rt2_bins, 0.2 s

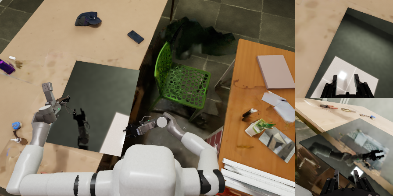R 291 136 12, -21 92 -33, 89 32 32, 33. L 508 524 124, 70 3 -72, 16 -98 11, 38. Camera 20 -2 1192, 40 -1 -91, -3 -100 0

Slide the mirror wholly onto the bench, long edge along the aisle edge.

0 132 139 128 128 128 128 141 128 128 128 128 128 128 113
